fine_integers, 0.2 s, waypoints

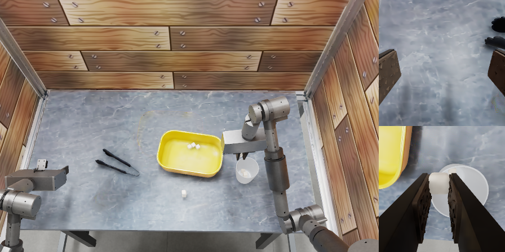R 431 -208 146, 3 0 -100, 11 -99 0, 14. L 373 437 146, 59 -1 -81, 0 -100 1, 78. Camera -34 -44 1188, 49 1 -87, 1 -100 -1
43052,-20840,14587,-31353,-1783,-438,1411,37344,43714,14624,29765,-12,9678,7800

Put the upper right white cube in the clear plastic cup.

41218,-23578,11861,-31389,-1803,12,966,37291,43955,14517,29774,-11,9661,7800
